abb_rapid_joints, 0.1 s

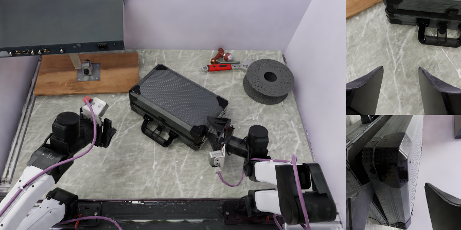R joints 4 73 7 47 -57 -94, 273 -164 108, 46 87 -18, 27 5 96, 74. L joints -21 42 31 -16 8 3, 249 184 164, 77 -45 -45, -50 -86 1, 53. Camera -180 -10 958, 51 -3 -86, -1 -100 2
T_ROB_R: MoveAbsJ [4.1,72.7,6.5,46.7,-56.6,-93.8], vmax, fine, tool0;
T_ROB_R: g_MoveTo 73.7;
T_ROB_L: MoveAbsJ [-21.5,41.9,30.5,-15.6,7.9,3.3], vmax, fine, tool0;
T_ROB_L: g_MoveTo 53.4;

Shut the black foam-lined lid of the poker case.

T_ROB_R: MoveAbsJ [1.4,69.8,4.7,43.7,-60.5,-96.7], vmax, fine, tool0;
T_ROB_L: g_MoveTo 53.3;
